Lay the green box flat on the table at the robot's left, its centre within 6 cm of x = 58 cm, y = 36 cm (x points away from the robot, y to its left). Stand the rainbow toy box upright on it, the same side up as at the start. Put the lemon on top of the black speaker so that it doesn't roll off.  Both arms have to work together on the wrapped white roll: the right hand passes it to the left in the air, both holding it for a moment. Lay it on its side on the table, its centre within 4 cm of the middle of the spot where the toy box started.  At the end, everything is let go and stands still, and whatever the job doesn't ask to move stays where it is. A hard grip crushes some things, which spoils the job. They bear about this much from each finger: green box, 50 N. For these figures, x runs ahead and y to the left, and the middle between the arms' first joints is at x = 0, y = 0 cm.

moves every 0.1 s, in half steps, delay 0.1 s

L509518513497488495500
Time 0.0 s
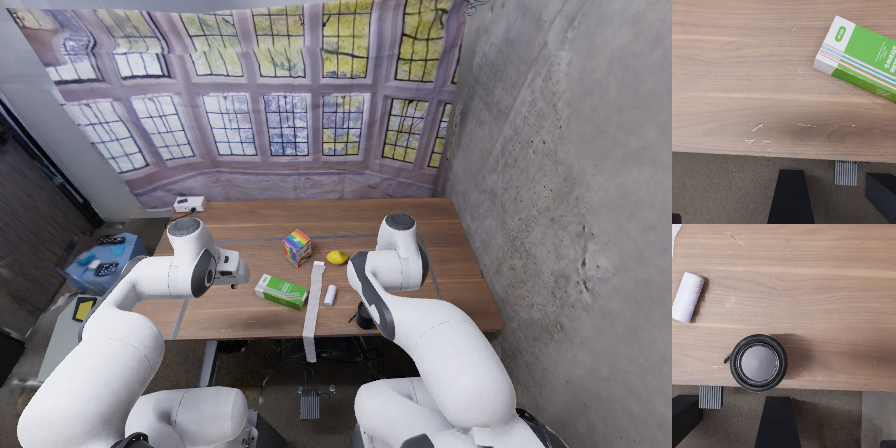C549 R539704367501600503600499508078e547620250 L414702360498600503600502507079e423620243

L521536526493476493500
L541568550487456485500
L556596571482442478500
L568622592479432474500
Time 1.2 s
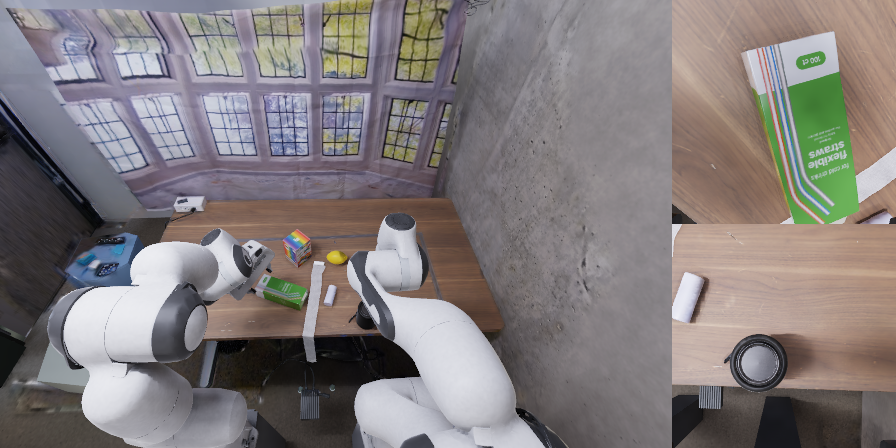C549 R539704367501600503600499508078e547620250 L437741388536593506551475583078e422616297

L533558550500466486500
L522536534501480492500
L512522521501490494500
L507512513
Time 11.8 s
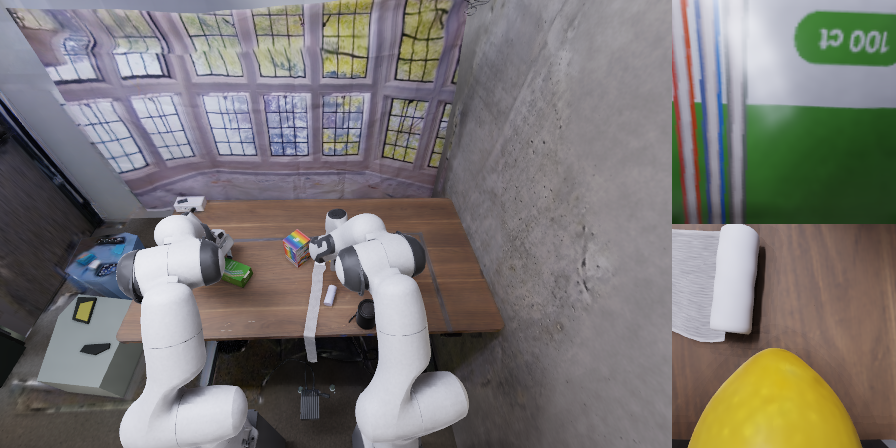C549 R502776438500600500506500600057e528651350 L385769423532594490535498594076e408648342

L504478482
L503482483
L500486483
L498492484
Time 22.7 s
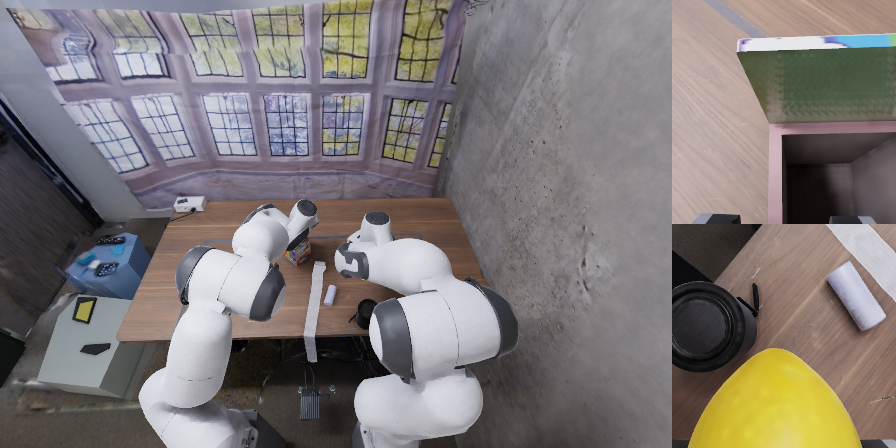C549 R531731393500600500434500575057e542614295 L456743436470592525569502572034e448636325

L504506492
L505498497504498495500
L505498497
L505498497
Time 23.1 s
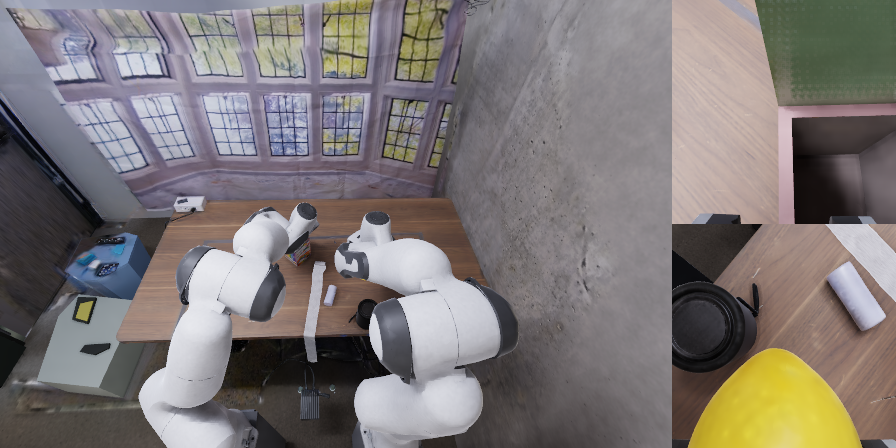C549 R531731393500600500434500575057e542614295 L457745435471592525569502573034e448636325

L502498496
L502498496
L502498496
hold
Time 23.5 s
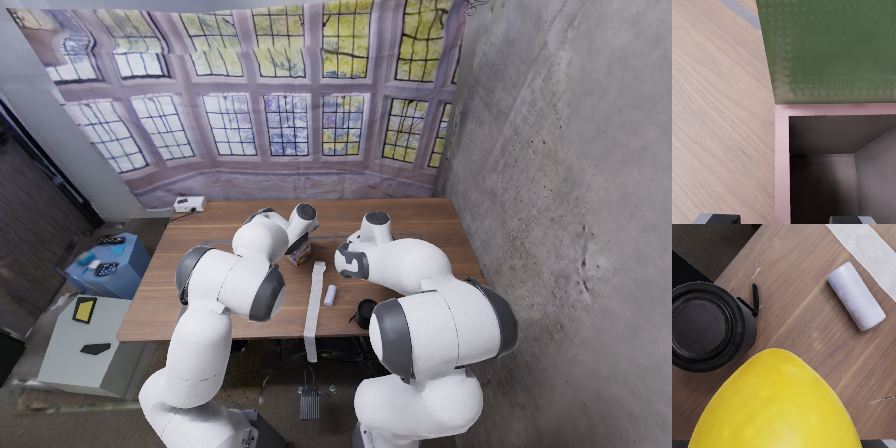C549 R531731393500600500434500575057e542614295 L457745435472592526569500573034e448636325

hold
hold
hold
hold
hold
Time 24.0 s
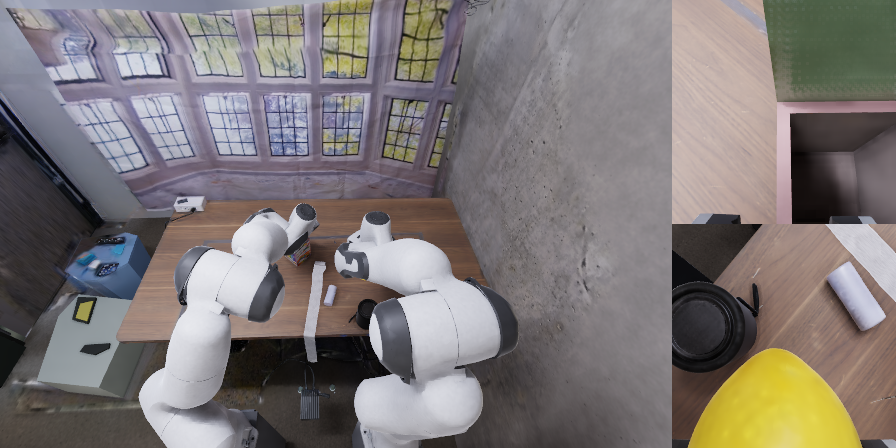C549 R531731393500600500434500575057e542614295 L457745434473593526568500573034e448635325

hold
hold
L488508511
L479514522498498501500
L472524530
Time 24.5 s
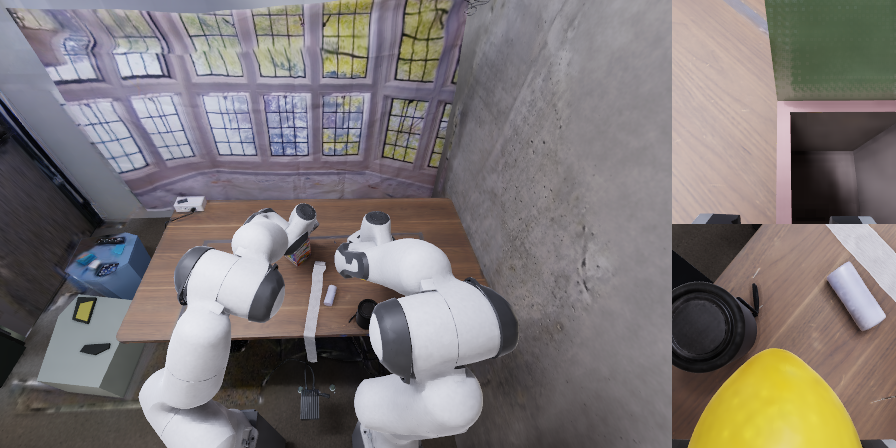C549 R531731393500600500434500575057e542614295 L457745434473593526568499574034e448635325

L468534535500498503500
L474546539
L482554537
L490556537
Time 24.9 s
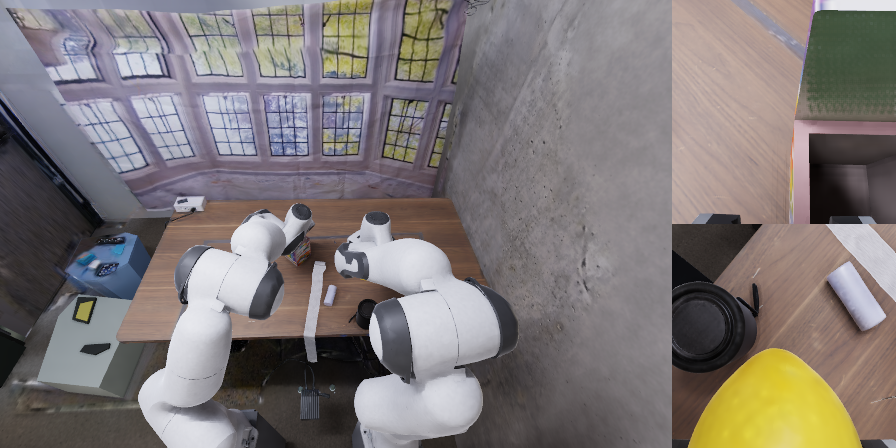C549 R531731393500600500434500575057e542614295 L453747435473593525566500575034e448637327

L494556533
L498542531
L499530530
L500518527
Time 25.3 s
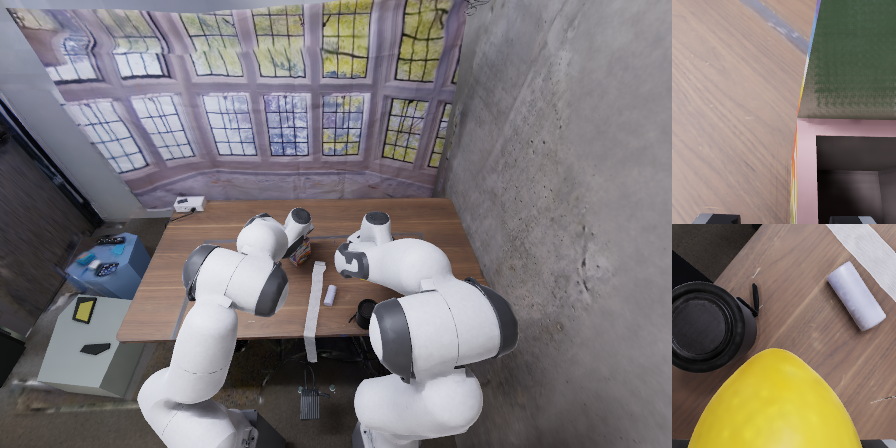C549 R531731393500600500434500575057e542614295 L452753436472593525566500575034e449640330

L500512527
L500510524500502500495
L499512523500502500495
L500512520500504500494
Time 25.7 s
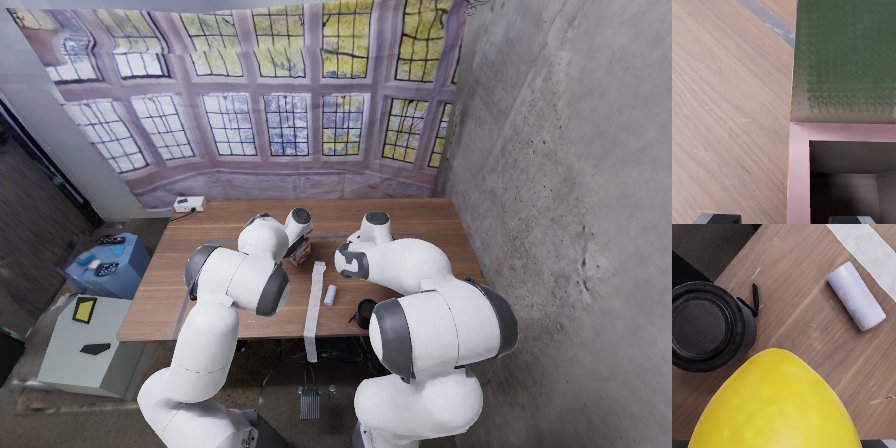C549 R531731393500600500434500575057e542614295 L452753438472593525566500575028e449641330

L500512514498502501494
L503508508500502500494
L504504502500500500494
L502498499500500500495
